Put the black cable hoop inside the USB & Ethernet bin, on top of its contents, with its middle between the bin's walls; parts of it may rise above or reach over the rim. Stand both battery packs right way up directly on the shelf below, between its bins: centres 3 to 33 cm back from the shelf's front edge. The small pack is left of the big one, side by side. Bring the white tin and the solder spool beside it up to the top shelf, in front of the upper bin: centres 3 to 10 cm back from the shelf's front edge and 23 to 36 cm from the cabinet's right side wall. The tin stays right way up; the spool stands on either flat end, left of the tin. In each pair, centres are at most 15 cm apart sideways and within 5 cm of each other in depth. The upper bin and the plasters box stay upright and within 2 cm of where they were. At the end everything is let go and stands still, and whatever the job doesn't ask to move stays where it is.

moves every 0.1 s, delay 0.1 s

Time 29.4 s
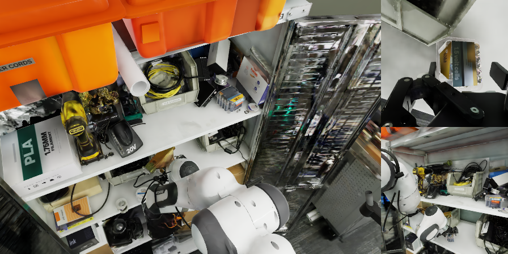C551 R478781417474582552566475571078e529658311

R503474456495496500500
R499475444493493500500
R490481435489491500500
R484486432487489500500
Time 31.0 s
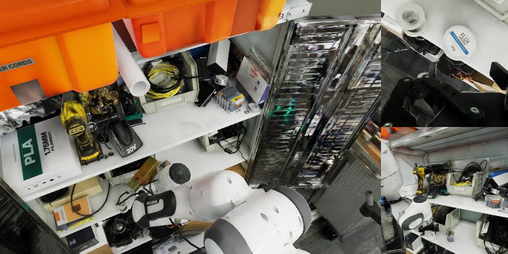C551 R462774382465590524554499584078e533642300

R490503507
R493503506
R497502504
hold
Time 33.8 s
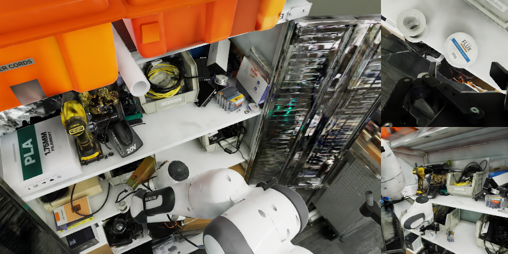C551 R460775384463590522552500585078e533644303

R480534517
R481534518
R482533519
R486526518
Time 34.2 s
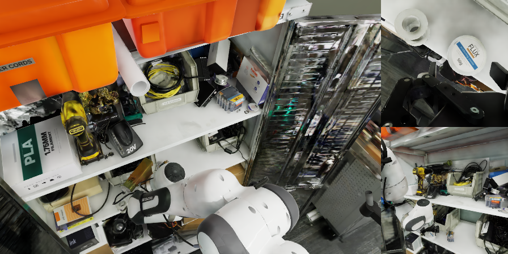C551 R456782384463590521552502586078e530649305

R488520516
R491514514
R493510513
R494508511
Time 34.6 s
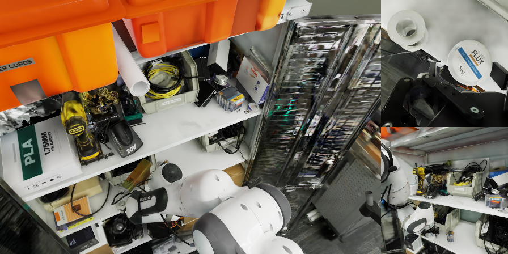C551 R454786386463590520552502585078e528653308

R495508510
R496508510
R496508509
R496508508502501500460
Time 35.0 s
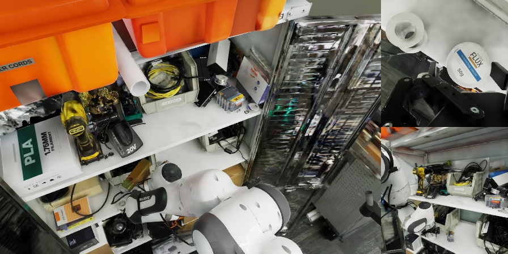C551 R454786387463590521552502585078e528654308

R497506506502501500460
R498504505502501500460
R499501503501500500460
R500500500500500500460
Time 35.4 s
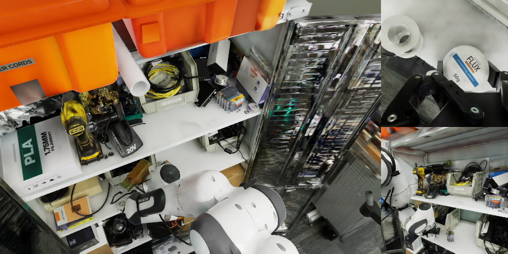C551 R453788389463590523553500585060e527656309

R501500500500500500460
R502500499500500500460
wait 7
R502500499
hold
R501500499
R501500498
R501500498
R501500498
R501500498
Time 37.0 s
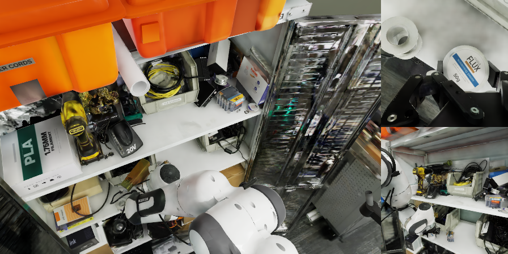C551 R453788389463590523553500585060e527656309

R501500498
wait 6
R500497498
R501495498
R505488493
R508482490
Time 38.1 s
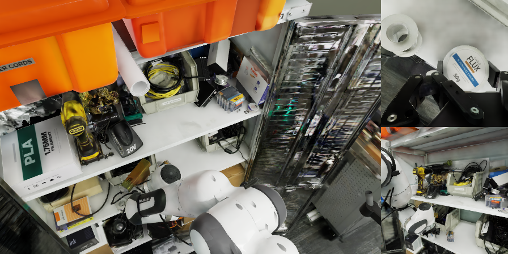C551 R454788389463590523553500585060e527655309

R518474480
R525466472
R536460463
R546457456501500500490
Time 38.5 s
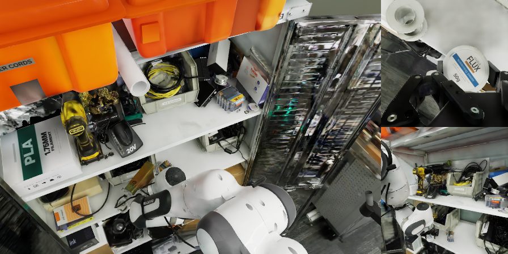C551 R459785383463590522553501585060e532650306

R553450460500502499490
R557444466499504497490
R557434479499506496490
R555426487497507495490
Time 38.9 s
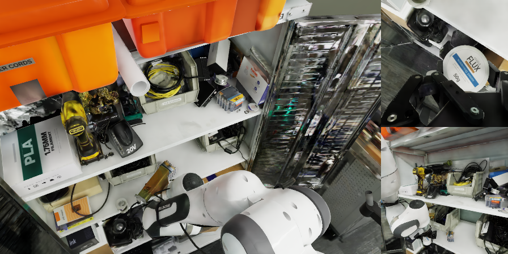C551 R475775372465591522555500584060e542637298

R552420495496508495490
R551416501495509495490
R547414509496510496490
R543415513497510497490
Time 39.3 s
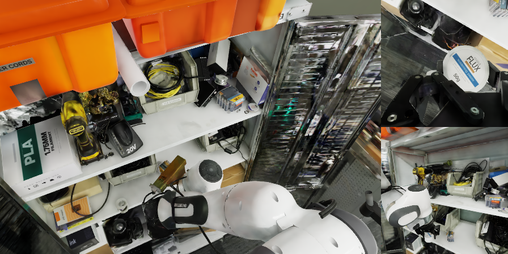C551 R491756372472594521559500580060e548624280

R538416521499509499490
R534417527500509500490
R530416535500508502490
R527416539501508503490
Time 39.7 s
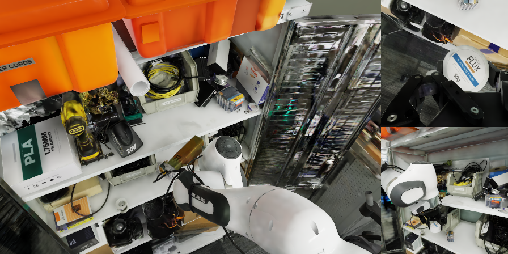C551 R505734376477595522566499575060e553619265

R523418543501508504490
R521421545501507504490
R512432551501506504490
R505442557502505504490
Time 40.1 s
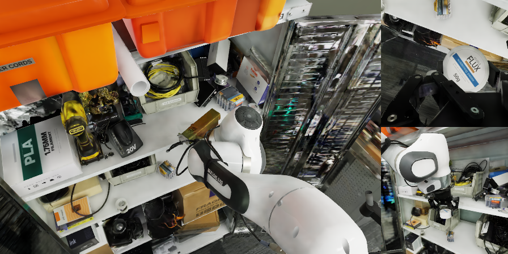C551 R515714387477594526571498570060e555618261

R493459567503504505490
R484474575503502506490
R477488579502501506490
R474497580502501506490
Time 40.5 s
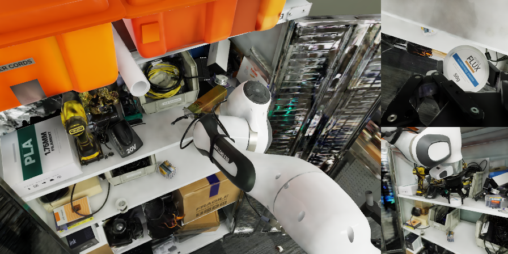C551 R516703402475592531573497568060e555619268

R474502573501501505490
R474504565501501504490
R476503550501501503490
R478502538
